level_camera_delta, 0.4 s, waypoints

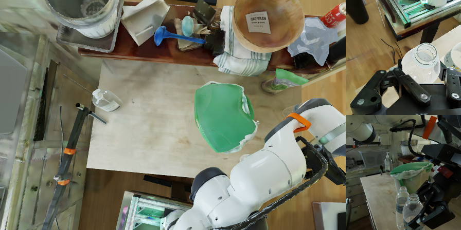R 452 826 -113, -38 73 -56, -79 6 61, 60. Camera 995, 0 99 14, 100 0 0

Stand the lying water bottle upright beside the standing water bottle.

R505526512500501504459
